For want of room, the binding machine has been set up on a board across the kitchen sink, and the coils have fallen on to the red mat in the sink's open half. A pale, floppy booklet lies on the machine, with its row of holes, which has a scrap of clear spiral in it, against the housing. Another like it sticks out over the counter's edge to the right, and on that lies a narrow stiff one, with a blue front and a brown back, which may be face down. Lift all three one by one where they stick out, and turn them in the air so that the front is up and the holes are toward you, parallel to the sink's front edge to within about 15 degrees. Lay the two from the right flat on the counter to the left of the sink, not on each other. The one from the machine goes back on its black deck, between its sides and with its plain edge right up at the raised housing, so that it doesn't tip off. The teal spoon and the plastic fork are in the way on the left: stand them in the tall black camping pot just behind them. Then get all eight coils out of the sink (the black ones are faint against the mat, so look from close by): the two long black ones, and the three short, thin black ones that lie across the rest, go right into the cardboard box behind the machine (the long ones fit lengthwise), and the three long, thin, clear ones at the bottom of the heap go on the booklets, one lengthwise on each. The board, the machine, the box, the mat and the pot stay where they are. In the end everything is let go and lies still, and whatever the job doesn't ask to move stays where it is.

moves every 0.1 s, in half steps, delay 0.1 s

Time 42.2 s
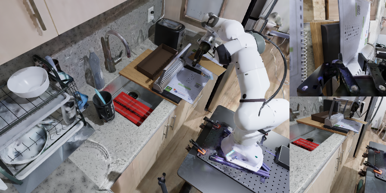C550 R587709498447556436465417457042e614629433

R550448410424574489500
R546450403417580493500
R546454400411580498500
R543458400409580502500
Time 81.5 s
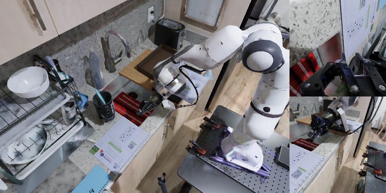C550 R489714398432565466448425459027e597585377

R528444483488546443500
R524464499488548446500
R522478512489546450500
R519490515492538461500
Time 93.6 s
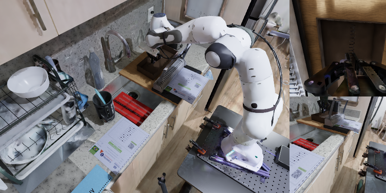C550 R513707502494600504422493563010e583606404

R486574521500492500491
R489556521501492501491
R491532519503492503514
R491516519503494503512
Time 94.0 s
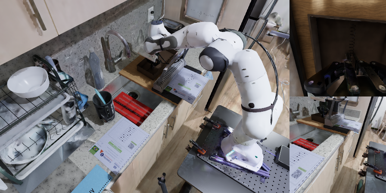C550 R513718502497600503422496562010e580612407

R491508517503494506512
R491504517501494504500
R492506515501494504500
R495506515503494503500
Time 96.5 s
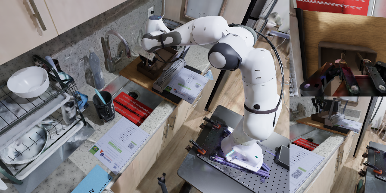C550 R500703484489599503417489554028e583602397

R432576347499514484500
R427596374504516480500
R423622408504516480500
R416640436506516480500
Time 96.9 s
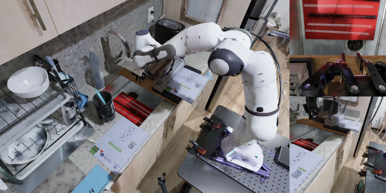C550 R487713459494600499419495558028e577602390

R415654467505514485500
R413660488506514489500
R422646507505510493500
R433628516504508496500
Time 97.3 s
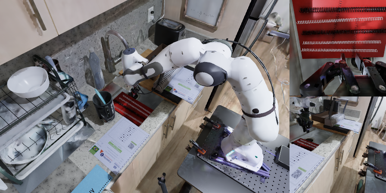C550 R475735449500600499421501562028e565615390

R447594519503508500500
R457566518501508501500
R468534513501506501500
R478512509501506501500
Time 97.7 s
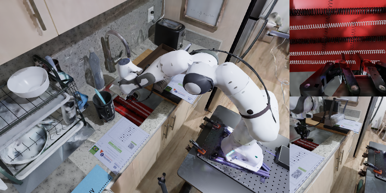C550 R469750451501600500422501563028e558629392

R486502505500506500500
R490498501500506500500
R494498500499506499500
R497500497499506499500
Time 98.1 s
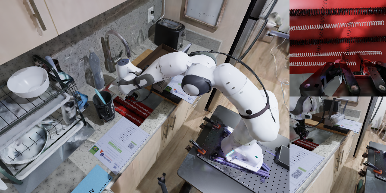C550 R467751452500600500422500563028e557631393

R500502497
R503502497
R503502497
hold
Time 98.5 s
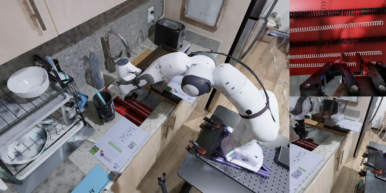C550 R467751452500600500424500565028e557632393

hold
hold
hold
R500516500
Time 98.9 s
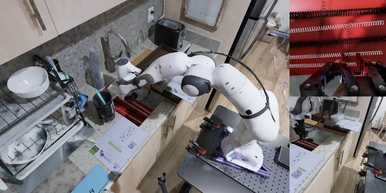C550 R467751451500600499424501565028e557632393

R500534500
R500550500
R497560503
R494556505
R490550507
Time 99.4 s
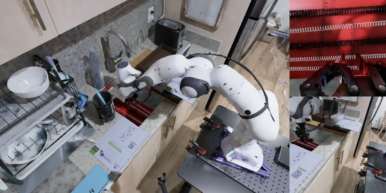C550 R468757451502600498424503565028e556635394

R488536508504500504500
R486524508503500506500
R486516508503500506500
R487512507503500506500
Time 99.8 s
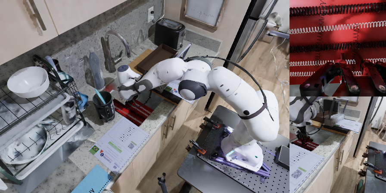C550 R468763451503600498424503565028e555640394

R487508507503500506500
R488506505503500506500
R488504505503500506472
R491504505504500504472
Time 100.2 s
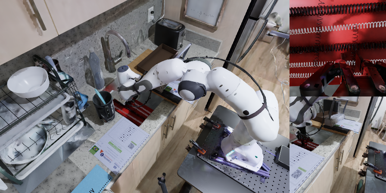C550 R468764451502600498424503565027e555641395

R491504505504500504475
R491504505504500504486
R493504504503500503491
R496502501501500501491
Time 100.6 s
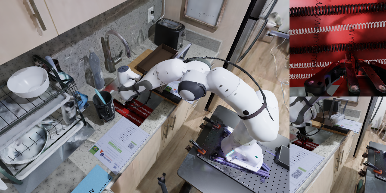C550 R467764452501600499424501565009e555641395

R499502499501500501491
hold
hold
R503502497
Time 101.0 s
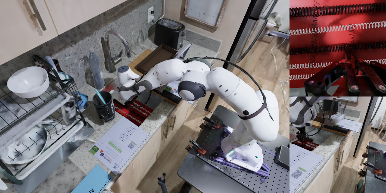C550 R466764452500600500424500565009e555641395

R504502499
R504500499
R504500499
R504500499
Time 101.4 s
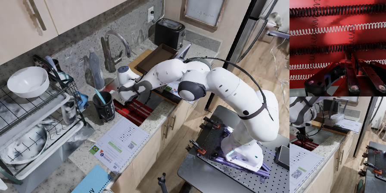C550 R466764452500600500424500565009e555641395

R504500499
R504480499
R504460499
R504422499
R507384499
R511366498
R519362494
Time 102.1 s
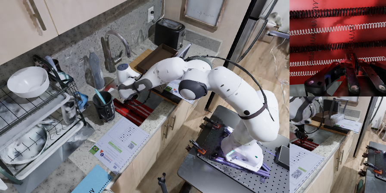C550 R464757453498600501424498565009e555637394

R522386491497500494491
R526414490497500494491
R526448490497500494491
R524470491497500494491
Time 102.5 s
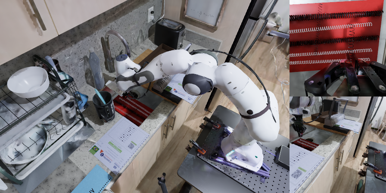C550 R464742452498600501424498565009e558629392

R521482494497500494491
R520484495497500494491
R516482496
R514480498
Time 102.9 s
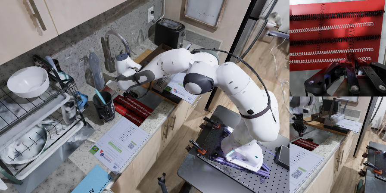C550 R465742452498600500424499565009e558627392

R511480498
R509484497
R506490497
R504498499
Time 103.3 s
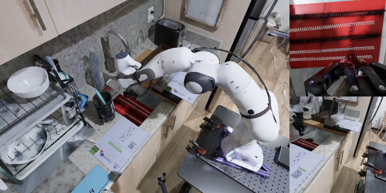C550 R466739452500600499424500565009e559626392

hold
R501504501
R500504503
R498502504
